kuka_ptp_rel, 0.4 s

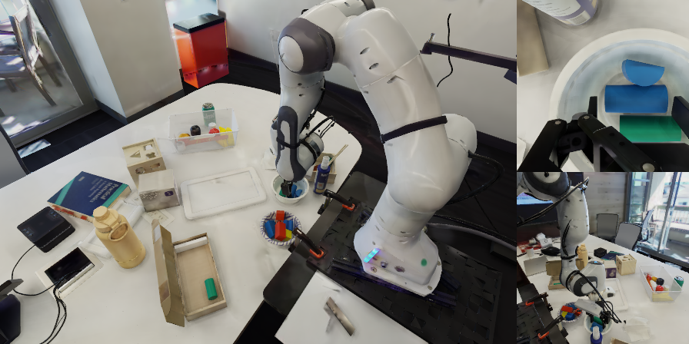R joints -3 45 -15 -139 -13 179 -19, 374 -158 45, -13 -15 -98, -29 95 -10, 73. Camera 34 516 904, 42 -55 -72, -80 -61 0

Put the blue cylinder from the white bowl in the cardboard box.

PTP_REL {A1 -0.25, A2 0.92, A3 0.10, A4 0.55, A5 0.02, A6 0.42, A7 -0.03}
GRIP(73.6)
